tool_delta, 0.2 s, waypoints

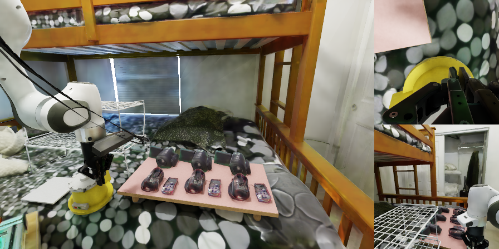R -315 382 569, -2 100 3, -42 2 -91, 8. Camera 509, -1 30 95, 100 2 0

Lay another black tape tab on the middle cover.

R501504494500500501493
